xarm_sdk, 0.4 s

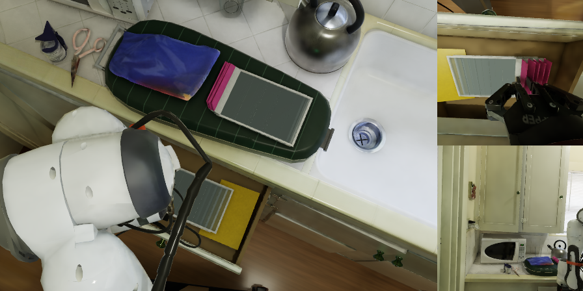R 359 122 -125, 0 -1 -100, 25 97 -1, 25. Camera 171 -82 997, 28 3 -96, 12 -99 0
arm.set_servo_cartesian([358.6, 121.9, -125.4, -179.5, 0.4, 165.4])
arm.set_gripper_position(242)

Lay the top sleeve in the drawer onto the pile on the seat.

arm.set_servo_cartesian([359.0, 122.6, -128.3, -179.7, 0.2, 165.5])
